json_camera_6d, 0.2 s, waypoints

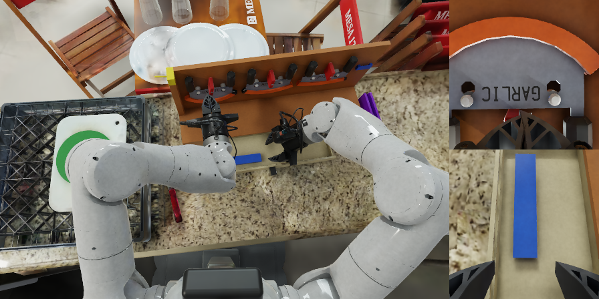R 154 3 923, -53 33 78, -15 -94 30, 49. L -50 -162 865, -16 -85 49, -99 15 -7, 0. Camera 974, 1 -30 -95
{"right": {"position": [0.154, 0.003, 0.923], "rotation": [-0.836, -0.037, -0.547, -0.151, -0.943, 0.295], "gripper": 0.049}, "left": {"position": [-0.050, -0.162, 0.865], "rotation": [0.016, 0.498, 0.867, -0.986, 0.150, -0.068], "gripper": 0.000}}

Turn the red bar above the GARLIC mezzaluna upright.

{"right": {"position": [0.154, 0.003, 0.923], "rotation": [-0.837, -0.037, -0.546, -0.151, -0.943, 0.295], "gripper": 0.050}, "left": {"position": [-0.047, -0.159, 0.864], "rotation": [0.017, 0.497, 0.867, -0.987, 0.148, -0.065], "gripper": 0.000}}
